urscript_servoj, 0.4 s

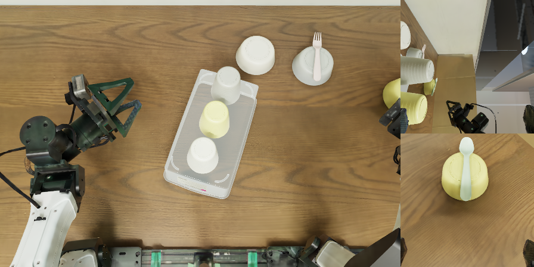R joints -36 77 51 -17 0 0, 309 -485 173, 58 -44 -69, -60 -80 0, 92. L joints 6 63 28 35 54 -91, 322 146 280, 67 -74 -1, 2 0 100, 92. Camera 35 16 889, 32 -1 -95, 0 -100 1
servoj([-0.6349, 1.3491, 0.8891, -0.2893, -0.0011, -0.0073]) # right
rq_move(2) # right
servoj([0.0999, 1.0941, 0.4898, 0.6154, 0.9493, -1.5810]) # left
rq_move(1) # left

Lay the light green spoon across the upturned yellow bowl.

servoj([-0.6328, 1.3465, 0.8927, -0.2883, -0.0020, -0.0107]) # right
rq_move(3) # right
rq_move(0) # left
